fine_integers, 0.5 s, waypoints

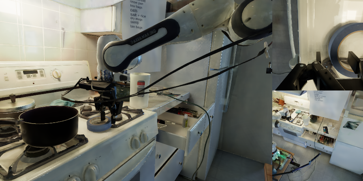R 725 128 40, -2 -1 -100, 100 5 -2, 54. Camera 248 643 317, 54 -82 -20, -83 -56 5
72487,12823,3966,-21616,-22735,360,5376

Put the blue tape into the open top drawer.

72187,13050,1728,-21748,-22617,-23,5339
